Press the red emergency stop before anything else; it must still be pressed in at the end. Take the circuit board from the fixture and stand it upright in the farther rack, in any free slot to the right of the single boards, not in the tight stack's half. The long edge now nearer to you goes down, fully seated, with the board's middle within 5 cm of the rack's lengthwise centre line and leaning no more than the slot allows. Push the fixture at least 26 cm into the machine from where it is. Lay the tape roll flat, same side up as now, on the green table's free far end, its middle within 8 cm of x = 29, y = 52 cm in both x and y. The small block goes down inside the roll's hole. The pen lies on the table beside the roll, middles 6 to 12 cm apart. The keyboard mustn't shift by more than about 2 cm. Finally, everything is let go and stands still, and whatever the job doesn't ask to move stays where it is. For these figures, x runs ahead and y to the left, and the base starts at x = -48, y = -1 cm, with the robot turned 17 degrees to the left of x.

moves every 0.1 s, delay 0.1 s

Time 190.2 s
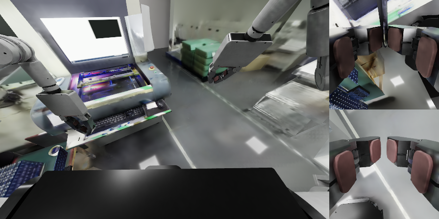C547 R580578387504588547599501489023e635533321 L378633323505598482600494495017e321551287 E500548

R500494500 L451502477498502497500e476489451
R500496500 L473502486e487493472
L493501495
hold
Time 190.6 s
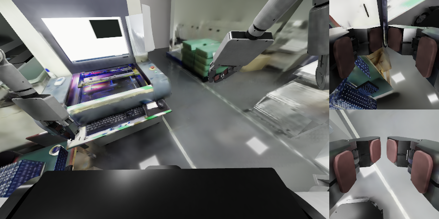C547 R580576387504588547599501489023e635532321 L363633315507598480599491492017e313546271 E500548

hold
hold
hold
hold
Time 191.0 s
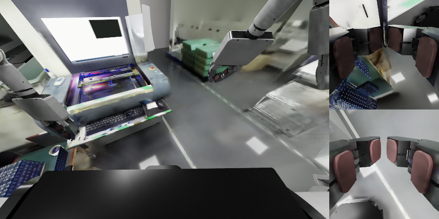C547 R580576387504588547599501489023e635532321 L364634315507598480599491492017e313545270 E500548

hold
L479500490500501498500
L458501479500502497500
L450502475
L449502475500500499500e492485453
L449503476501498500500e496479452
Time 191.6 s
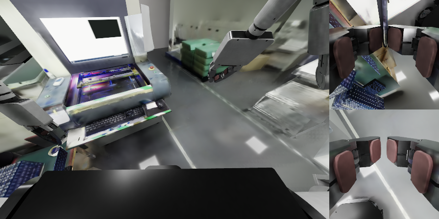C547 R580576387504588547599501489023e635532321 L347634307510597480599488489017e309540254 E500548

L449505476501495501500
L448504477502494502500
L448505479502493503500
L448506479502493503500
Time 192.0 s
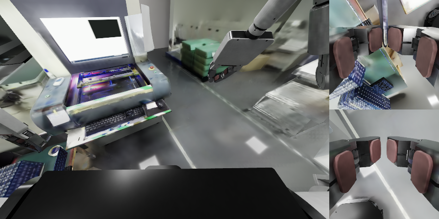C547 R580576387504588547599501489023e635532321 L326635298510598484599489494017e310529235 E500548

L448506479503493503500e515467469
L449505478503492503500e517468474
L447505475502492504500
L448508481503492503500
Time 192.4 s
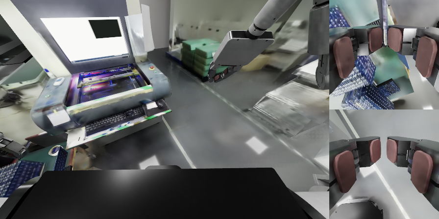C547 R580576387504588547599501489023e635532321 L304638289507599489600494504017e315517223 E500548

L448509486503492503500
L450514496502491503500e502493509
L451519505502490503500e499497520
L455524513502491502500
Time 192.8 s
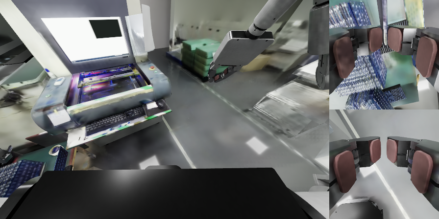C547 R580576387504588547599501489023e635532321 L281642285503600494599498517017e317515223 E500548

L461527521502491501500
L464529526502491501500
L465529528502491501500e491524539
L470533525501492501500e493525538
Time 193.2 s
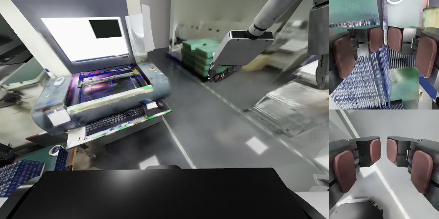C547 R580576387504588547599501489023e635532321 L264653294501600498595499530017e312522235 E500548

L473539518500494501500
L482543513501496501500
L488546509501497500500
L492545502
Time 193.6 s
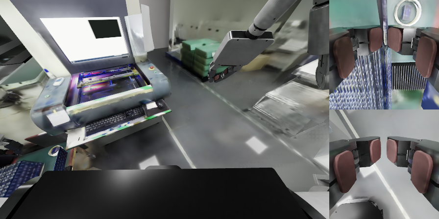C547 R580576387504588547599501489023e635532321 L253669303500600501592500538017e309534248 E500548

L497546501
L498545499
L499545498
L499545498
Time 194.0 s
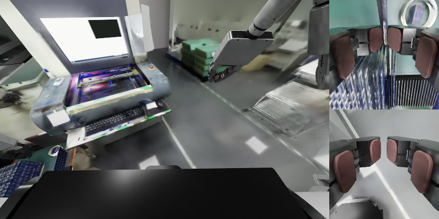C547 R580576387504588547599501489023e635532321 L250689303500600501592500539017e308545256 E500548

L498545498
L499535499e501532506
L501525500e501525501
L501518499
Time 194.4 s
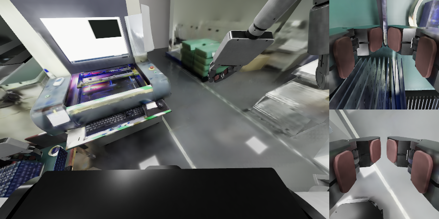C547 R580576387504588547599501489023e635532321 L250705304500600501592500539017e309557261 E500548

L501513499
L501512500
L500512500
L501507500
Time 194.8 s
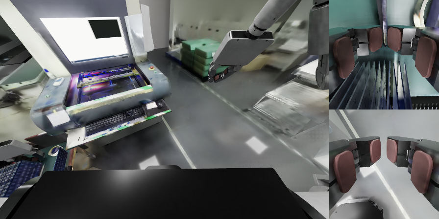C547 R580576387504588547599501489023e635532321 L250711303500600500592500539017e309562262 E500548

L501502500
hold
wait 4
L500500500
L500498500500500500513
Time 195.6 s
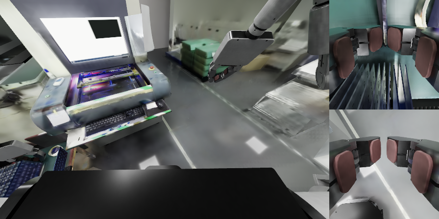C547 R580576387504588547599501489023e635532321 L250712303500600500592500539017e309563262 E500548

L500496500500500500513
L500493500500500500513
L500491500500500500514
L500481500
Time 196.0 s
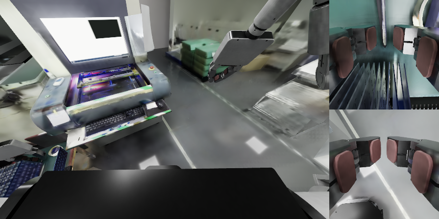C547 R580576387504588547599501489023e635532321 L250709303500600501592500539038e309560261 E500548

L500473500
L501466500499500501540
L504461501500500501540
L505457501500500500511
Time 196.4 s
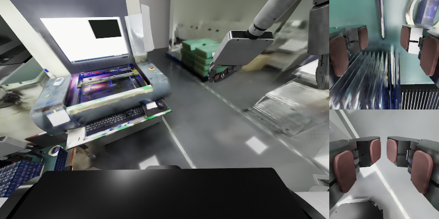C547 R580576387504588547599501489023e635532321 L251697303500600500592500539072e308551258 E500548

L505456500
L507457503
L507456503
L503475502
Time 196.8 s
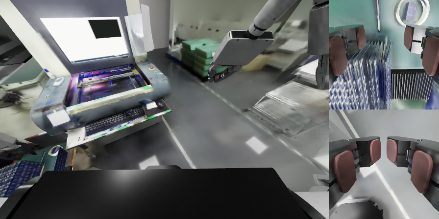C547 R580576387504588547599501489023e635532321 L255679303500600499592500539077e309539253 E500548

L500494501
hold
hold
hold
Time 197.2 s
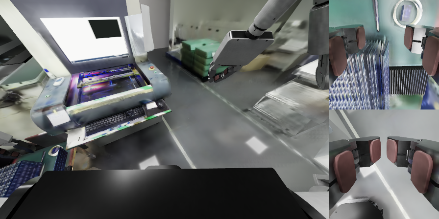C547 R580576387504588547599501489023e635532321 L255674304500600500592500539077e309535251 E500548

hold
hold
hold
hold
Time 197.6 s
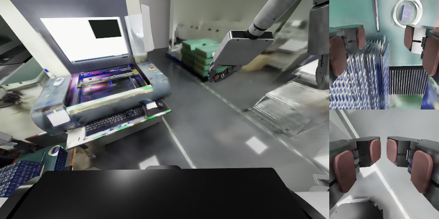C547 R580576387504588547599501489023e635532321 L255674304500600500592500539077e309535251 E500548

hold
hold
hold
hold
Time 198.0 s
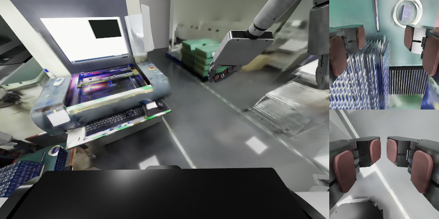C547 R580576387504588547599501489023e635532321 L255674304500600500592500539077e309535251 E500548

hold
hold
hold
hold
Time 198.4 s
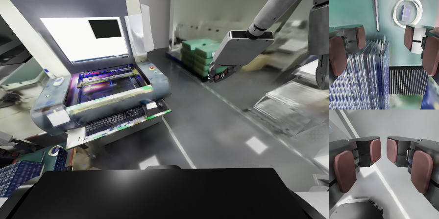C547 R580576387504588547599501489023e635532321 L255674304500600500592500539077e309535251 E500548

done
